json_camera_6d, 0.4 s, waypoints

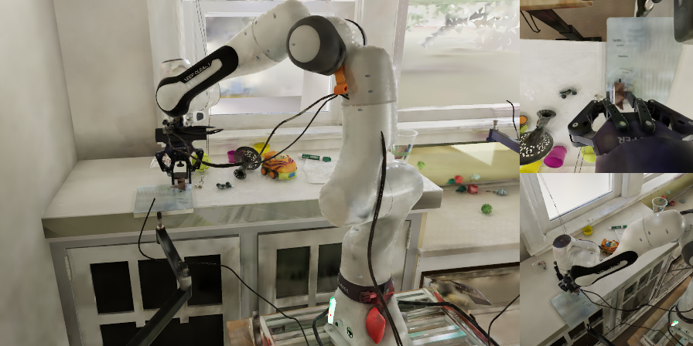R -231 21 1300, 1 93 36, -98 8 -18, 45. Camera 523, 0 -93 -36
{"arm": {"position": [-0.231, 0.021, 1.300], "rotation": [0.194, 0.351, -0.916, -0.981, 0.076, -0.179], "gripper": 0.045}}

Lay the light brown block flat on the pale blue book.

{"arm": {"position": [-0.185, -0.015, 1.289], "rotation": [0.194, 0.353, -0.915, -0.981, 0.072, -0.181], "gripper": 0.055}}
